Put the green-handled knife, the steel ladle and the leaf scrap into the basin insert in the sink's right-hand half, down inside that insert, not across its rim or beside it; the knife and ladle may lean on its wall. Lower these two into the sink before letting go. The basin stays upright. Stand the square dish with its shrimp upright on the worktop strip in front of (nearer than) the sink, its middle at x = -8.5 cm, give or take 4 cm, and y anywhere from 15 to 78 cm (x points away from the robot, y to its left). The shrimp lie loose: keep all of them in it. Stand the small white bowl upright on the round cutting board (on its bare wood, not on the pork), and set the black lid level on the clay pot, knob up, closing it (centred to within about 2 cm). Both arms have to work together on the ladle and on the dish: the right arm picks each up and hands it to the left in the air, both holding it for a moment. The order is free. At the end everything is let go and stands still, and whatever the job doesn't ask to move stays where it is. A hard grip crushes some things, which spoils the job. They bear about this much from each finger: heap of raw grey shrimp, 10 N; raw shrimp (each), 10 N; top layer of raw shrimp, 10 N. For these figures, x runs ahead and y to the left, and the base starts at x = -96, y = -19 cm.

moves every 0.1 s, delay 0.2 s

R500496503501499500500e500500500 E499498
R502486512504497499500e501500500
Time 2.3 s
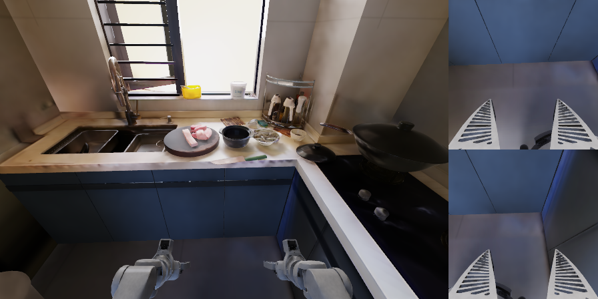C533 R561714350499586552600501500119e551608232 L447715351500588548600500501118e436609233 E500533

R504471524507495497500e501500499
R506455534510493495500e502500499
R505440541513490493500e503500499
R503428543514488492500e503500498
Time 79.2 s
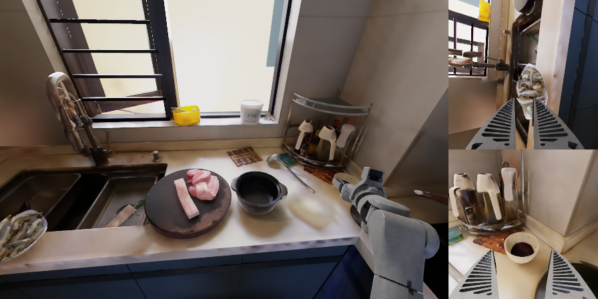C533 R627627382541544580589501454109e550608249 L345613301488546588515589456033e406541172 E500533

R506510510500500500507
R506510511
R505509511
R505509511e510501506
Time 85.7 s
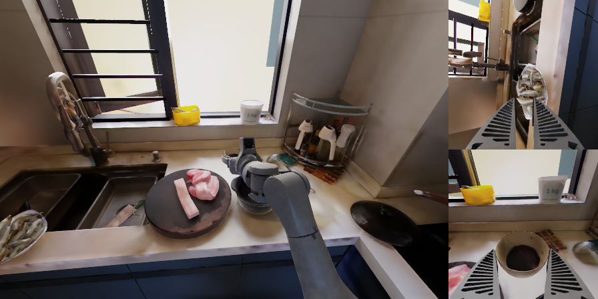C533 R499612402480542588598504520102e544605259 L345613301488546588515589456033e406541171 E500533

R401499440499483499500e493499492
R418501441499485498500e495500492
R433501445500487499500e496500493
R449501454500490499500e497500494
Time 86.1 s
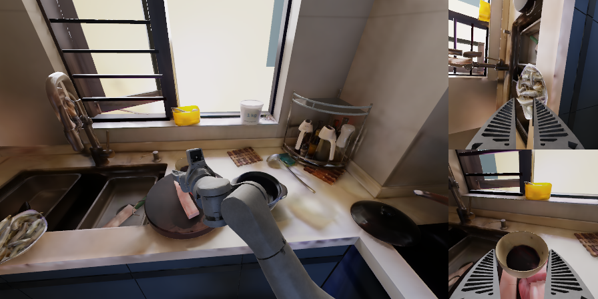C533 R458612377460544581590502544102e541605255 L345613301488546588515589456033e406541172 E500533

R463502464499492499500e498500496
R479501479500495499500e498499499
R492501492e499500499
R498500499
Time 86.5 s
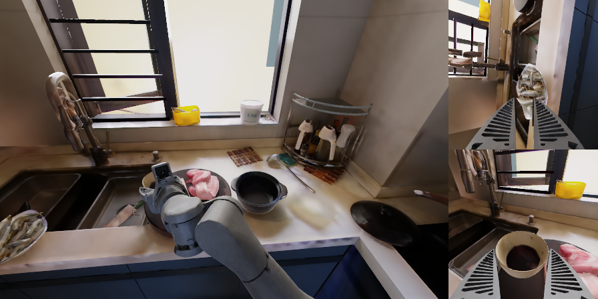C533 R442613362452544575584501554102e540605254 L345613301488546588515589456033e406541172 E500533

hold
hold
hold
hold
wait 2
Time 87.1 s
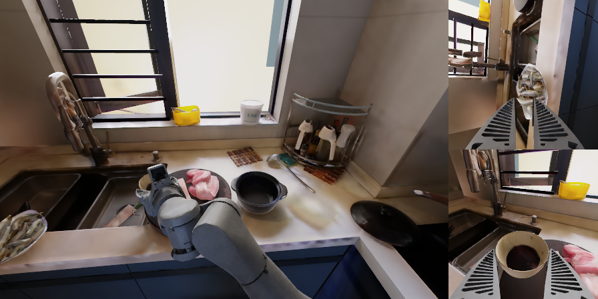C533 R442612362451544575584500554102e540605253 L345613301488546588515589456033e406541172 E500533

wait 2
R501507500
R501512500
R500516500
R498517498
R499517497
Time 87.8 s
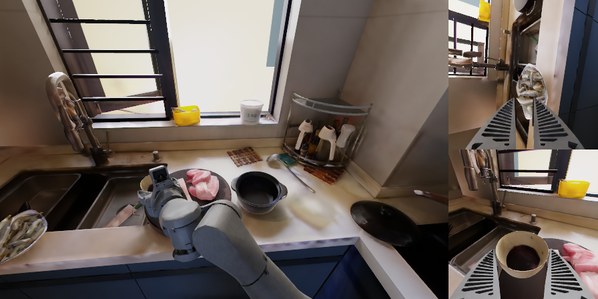C533 R442616363452544575584500554102e541605253 L345613301488546588515589456033e406541172 E500533

R499517497
R498517497
R498512497
R499511497
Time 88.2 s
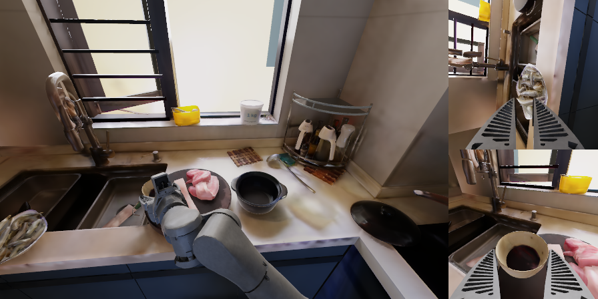C533 R442622363452544576584500554102e544606252 L345613301488546588515589456033e406541172 E500533

R498513497
R498514497
R498512497
R499509497
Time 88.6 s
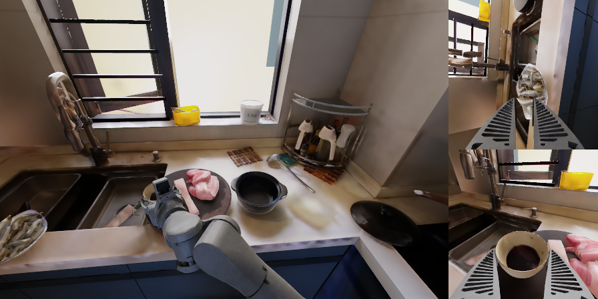C533 R442626363452544575584500554102e546607251 L345613301488546588515589456033e406541172 E500533

R498508497
R498507497
R498507497
R498505497
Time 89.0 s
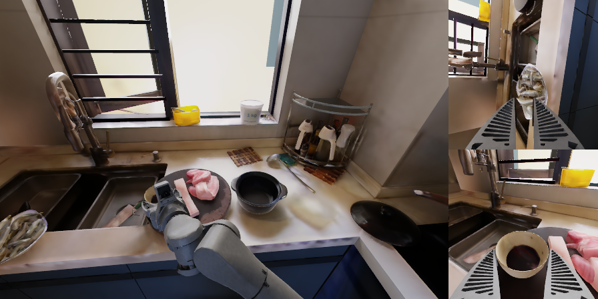C533 R442629363452544575584500554102e547607251 L345613301488546588515589456033e406541172 E500533

R498503497
R498501496499500501516
R498501496499500501516
R498500497500500500512
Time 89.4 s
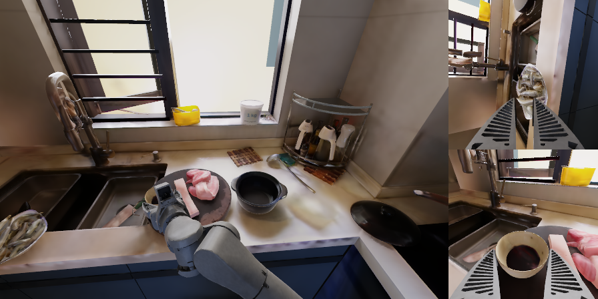C533 R442630363452545575584500554106e547607251 L345613301488546588515589456033e406541172 E500533

hold
hold
hold
hold
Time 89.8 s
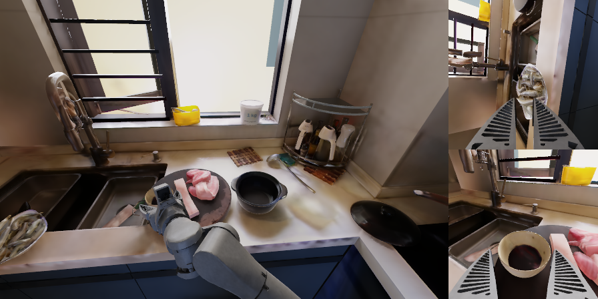C533 R442630362452545575584501554116e547607250 L345613301488546588515589456033e406541172 E500533

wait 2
R502496497
R504491494
R505490491
R506491491
R507491492
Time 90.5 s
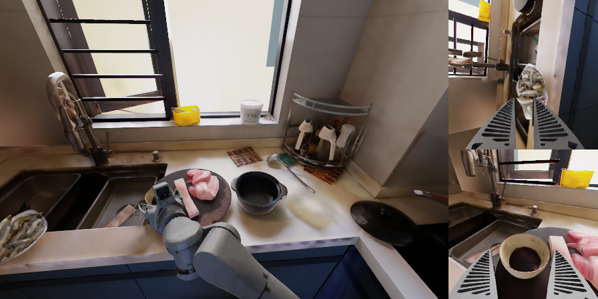C533 R442626360452544576584500554116e547608249 L345613301488546588515589456033e406541172 E500533

R508491493
R509491493
R507496496
R506496496
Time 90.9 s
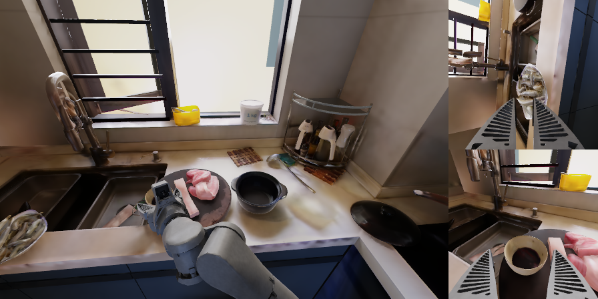C533 R444622357451544575584500554116e547608248 L345613301488546588515589456033e406541172 E500533

R508493495
R508490493
R506492495
R504497498
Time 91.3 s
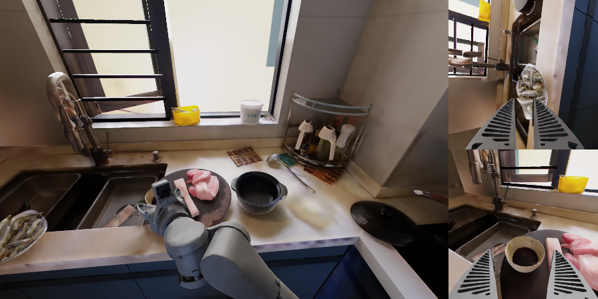C533 R446618354452544576584500554116e547608246 L345613301488546588515589456033e406541172 E500533

R503500500
R503501501
R503501501
R503501501
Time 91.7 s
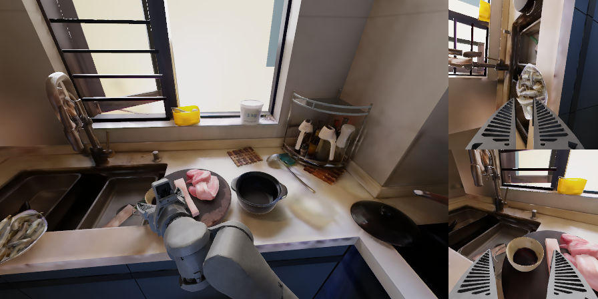C533 R446617353451544575584500554116e547608246 L345613301488546588515589456033e406541172 E500533

R503502501
R501501501
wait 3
R505498506500502501500e500500499
R520492520500507504500e498500496
R542485538501514507500e496500492
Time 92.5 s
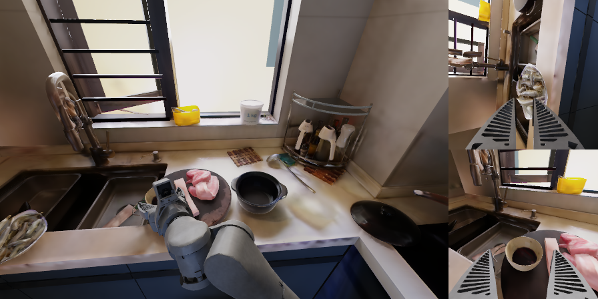C533 R448617354452545576585501553116e546608245 L345613301488546588515589456033e406541171 E500533

R568480552502520509500e494499487
R594482558502526510500e492499484
R621488556502531510500e491498480
R647497545503534508500e491498478
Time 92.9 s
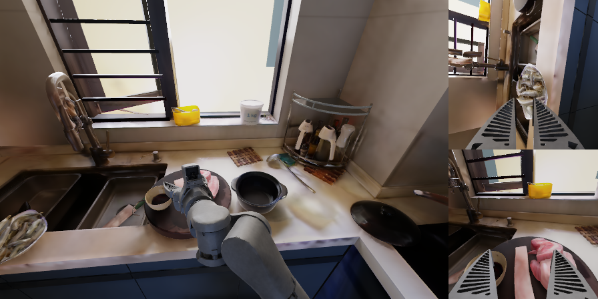C533 R475611376471539587596509528116e545608241 L345613301488546588515589456033e406541171 E500533

R668506527503536505500e493497475
R679513503502537501500e494497475
R606509493501522499500e496498484
R605509479501521497500e497497483
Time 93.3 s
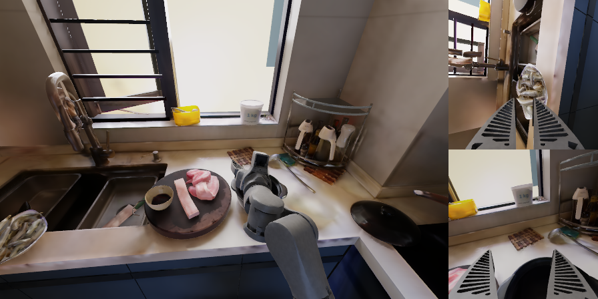C533 R544612390517534593596515477116e542607234 L345613301488546588515589456033e406541172 E500533

R644508461501528493500e498497480
R602506468500520495500e499498485
R585504461500516494500e499497484
R609499444500520490500e499496482
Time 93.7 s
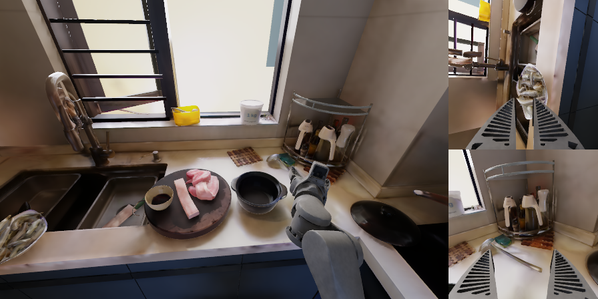C533 R588615379546532583586509449116e542606227 L345613301488546588515589456033e406541172 E500533

R610496433499521489500e499496480
R575495446498515491500e500497485
R542495467499509494500e500498491
R515496487500503498500e500499496
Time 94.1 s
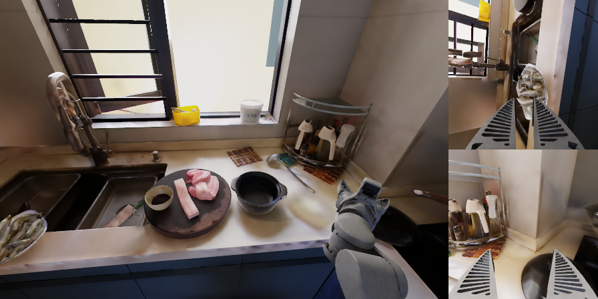C533 R628615357570525567570497429116e542605222 L345613301488546588515589456033e406541171 E500533

R504497497
R501498500
hold
hold
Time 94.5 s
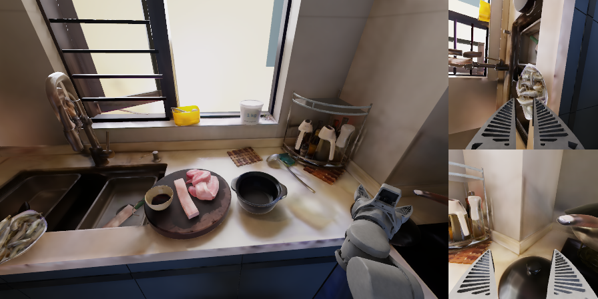C533 R633614354572524565568496426116e542605220 L345613301488546588515589456033e406541171 E500533

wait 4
R504504500500500500460
R507509500500500500460
R509511500500500499470e516503495
R509512500501500499495e519504493
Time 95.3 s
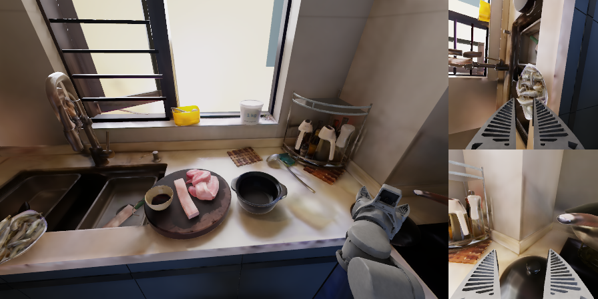C533 R634615354572524565568496427073e543605220 L345613301488546588515589456033e406541171 E500533

R512510499
R508507499
R507507499
R509509498e513502495
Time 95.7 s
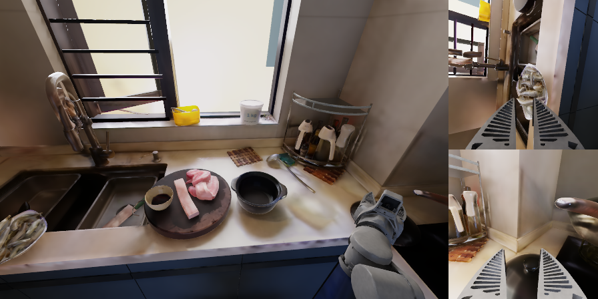C533 R637620354572523565568496427069e548606218 L345613301488546588515589456033e406541171 E500533

R510511497e514502494
R512510496
R511510496
R507507498
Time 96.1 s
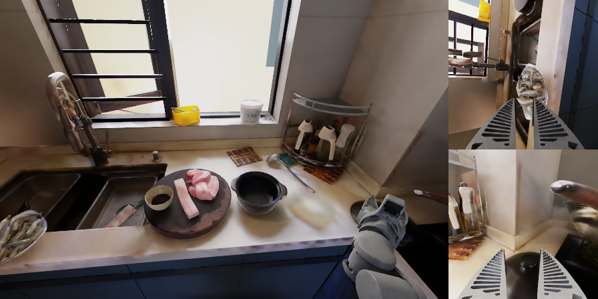C533 R641624353572523565568496427069e551606217 L345613301488546588515589456033e406541171 E500533

R507507500
R508509502
R509510505
R508508508
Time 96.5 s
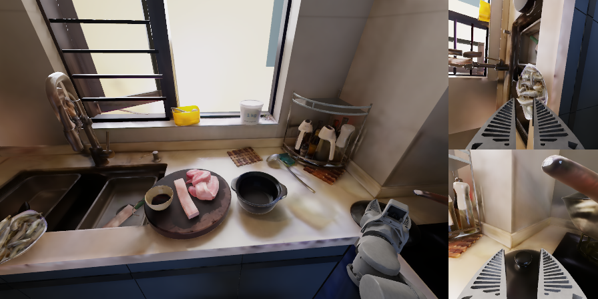C533 R644628353572523565568496427069e552606217 L345613301488546588515589456033e406541171 E500533

R508507509
R507505507
R506504506
R505503506
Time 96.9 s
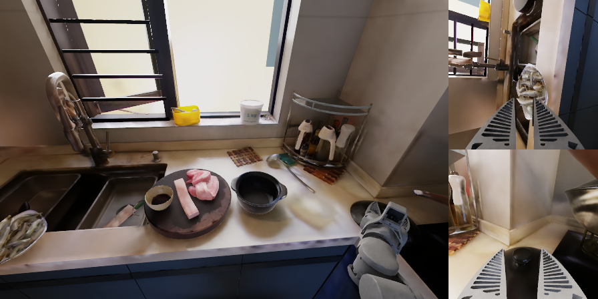C533 R647632355572523565568496427069e553607220 L345613301488546588515589456033e406541171 E500533

R505503506
R505503506
R503501504
R501498503
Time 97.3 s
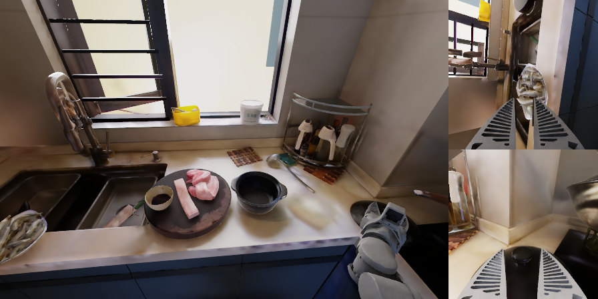C533 R649634356572523565568496427069e554608221 L345613301488546588515589456033e406541171 E500533

R501497502501500500460
R501497502500500500460
R501498501500500500460
R500499501500500500460
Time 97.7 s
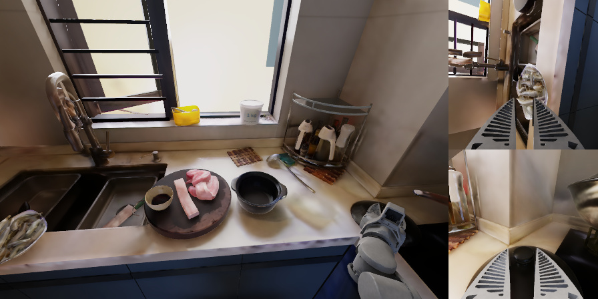C533 R649634357572523565568496427041e554608222 L345613301488546588515589456033e406541171 E500533

R501499501500500500460
R501499501500500500460
hold
hold
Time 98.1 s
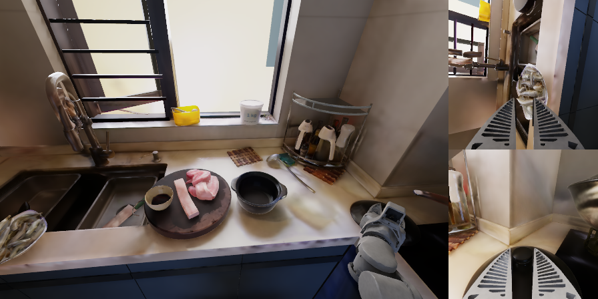C533 R649634357572524566568496427041e555608222 L345613301488546588515589456033e406541171 E500533

R500495500
R500491500
R501486500
R501483499
R500482500
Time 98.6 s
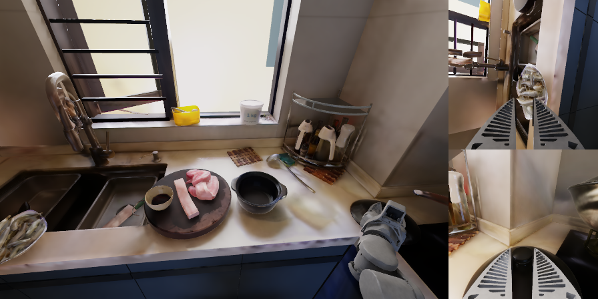C533 R649632357572524565568496427041e555608222 L345613301488546588515589456033e406541171 E500533

R500484500
R499485500
R497484500
R494484500
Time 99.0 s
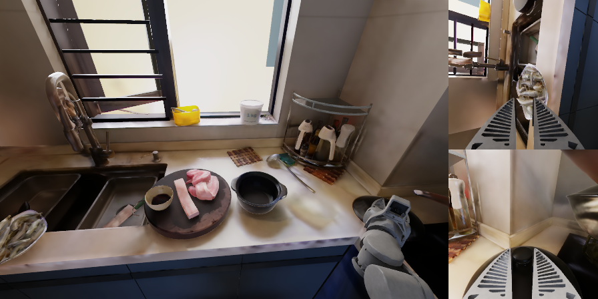C533 R649626357572524565568496427041e555608222 L345613301488546588515589456033e406541171 E500533

R491485501
R488486502
R489486501
R489485501
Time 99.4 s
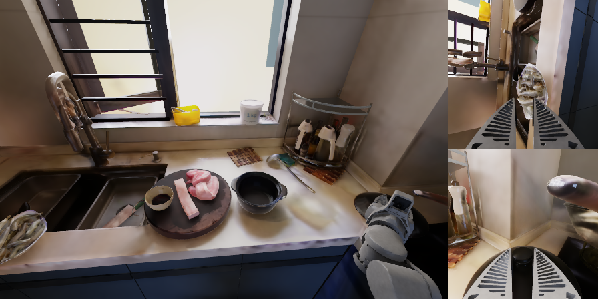C533 R647621357572524565568496427041e554608223 L345613301488546588515589456033e406541171 E500533

R489485501
R489485501
R490486501
R493491502
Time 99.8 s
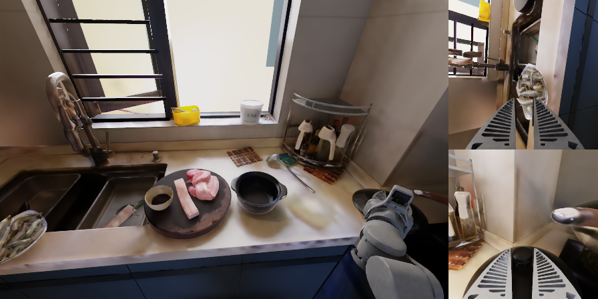C533 R643616357572524565568496427041e553608223 L345613301488546588515589456033e406541171 E500533

R497496501
R498498501
R498498501
R498498501
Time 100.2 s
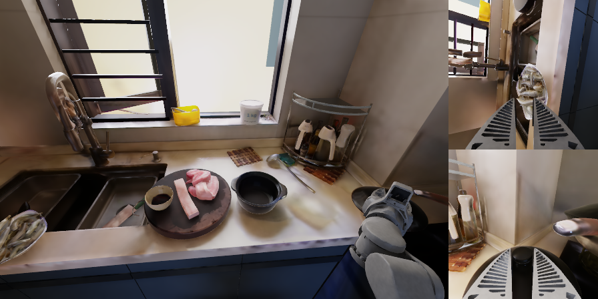C533 R642614357572524565568496427041e553608223 L345613301488546588515589456033e406541171 E500533

R498498501
R498498501
R499499501
R499499500
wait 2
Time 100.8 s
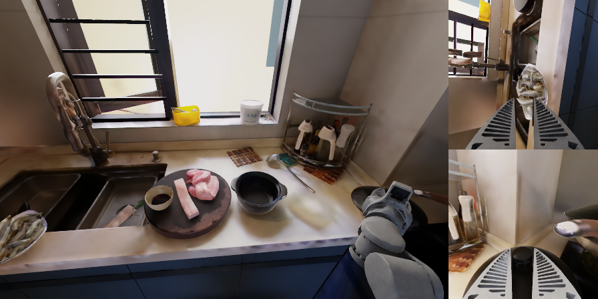C533 R642614357572523565568496427041e553608223 L345613301488546588515589456033e406541171 E500533

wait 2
R494499505501498500490e501500499
R479496521502491500490e504500498
R456490540503482500490e510501498
R432486552503474500490e515501497
R410484556503468500490e519501496
R391486550503464500490e521501496
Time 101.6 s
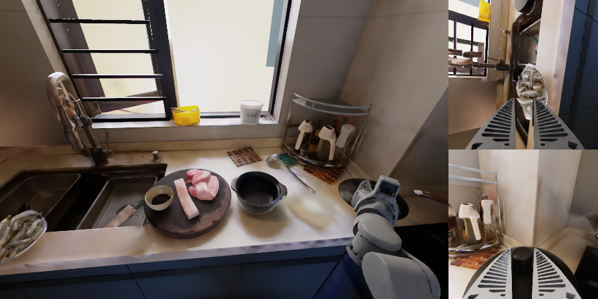C533 R625610371556521580582498443041e556608222 L345613301488546588515589456033e406541171 E500533

R379488538502462500490e522500495
R372490522501461500490e523500496
R374494505500462500490e523499496
R384498490499465500490e521498496
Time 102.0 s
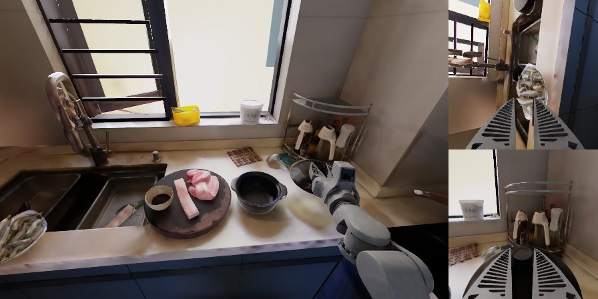C533 R577605386507518598600500493041e564608221 L345613301488546588515589456033e406541171 E500533

R403502480499471500490e518498496
R428503478499478501490e514498497
R456502484499486501490e509499498
R482499493500494500490e504500500
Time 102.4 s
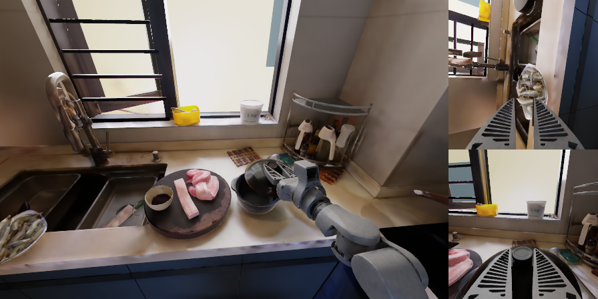C533 R537606380467520592594500533041e570608220 L345613301488546588515589456033e406541171 E500533

R494499497
R498499499
R498500499
R498500499
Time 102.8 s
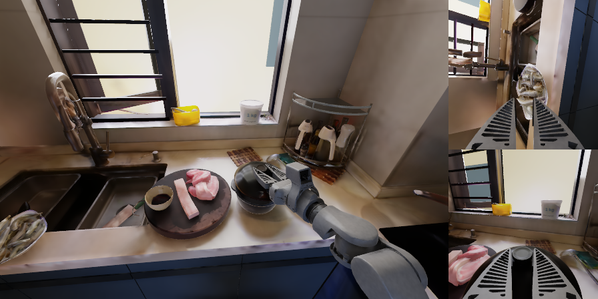C533 R533605378462520591592500538041e572608220 L345613301488546588515589456033e406541171 E500533

R498500499
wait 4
R499506500
R499512500
R499515500
R500512500
R500509500
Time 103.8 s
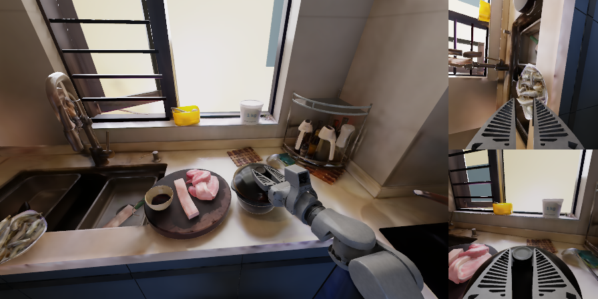C533 R532609378462520590592501539041e572607219 L345613301488546588515589456033e406541171 E500533

R501507500
R500506500
R500506500
R500506500
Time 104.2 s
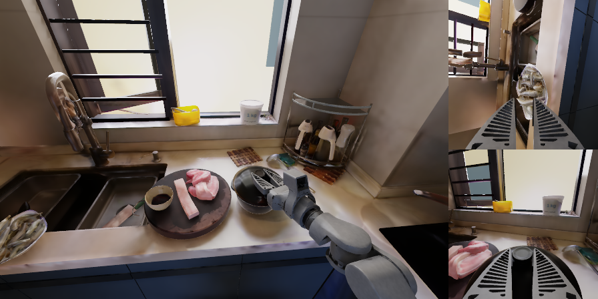C533 R532612378462520590592501539041e571607217 L345613301488546588515589456033e406541171 E500533

R501506500
R501503500
hold
R500500500500500500514
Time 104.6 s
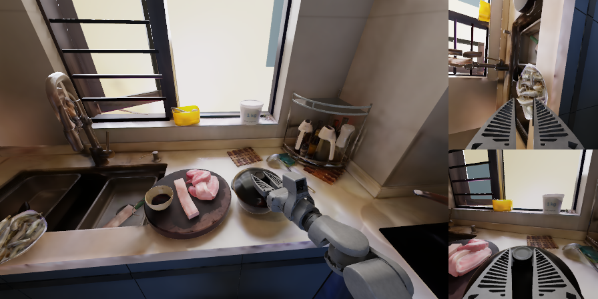C533 R532614378462520590592501539041e571607217 L345613301488546588515589456033e406541171 E500533

R500500500500500500514
R501500500500500500513
R501501500499500500506
hold
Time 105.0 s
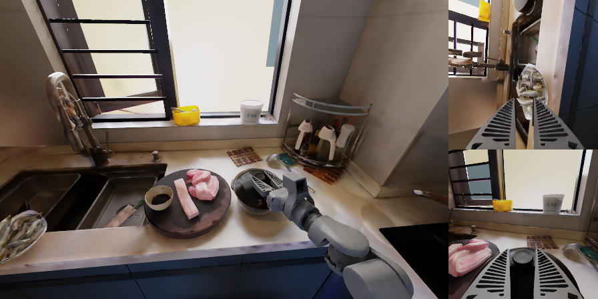C533 R532614378462519590592501539052e571607217 L345613301488546588515589456033e406541171 E500533

hold
hold
hold
hold
